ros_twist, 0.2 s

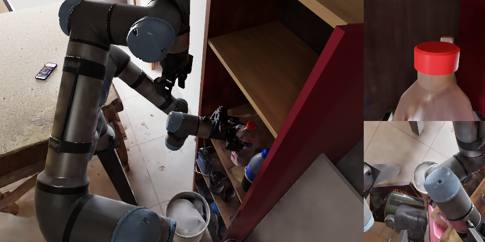R 292 -92 655, 0 1 -100, 86 51 0, 64. L 561 -179 384, 87 -41 -26, -43 -90 0, 81. Camera 113 -574 1194, 23 56 -80, 92 -39 0

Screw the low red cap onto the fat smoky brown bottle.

right_twist: {linear: {x: 0.000, y: 0.000, z: 0.000}, angular: {x: 0.00, y: 0.00, z: 0.00}}
right_gripper: {position: 0.064}
left_twist: {linear: {x: -0.003, y: -0.001, z: -0.010}, angular: {x: 0.00, y: 0.00, z: 0.00}}
left_gripper: {position: 0.041}
